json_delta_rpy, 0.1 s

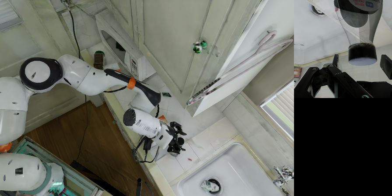R 459 -482 180, 26 -67 -69, 93 36 0, 67. Camera 182 -440 1084, 39 23 -89, 50 -87 0

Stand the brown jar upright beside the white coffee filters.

{"arm": {"grip": 0.79}}
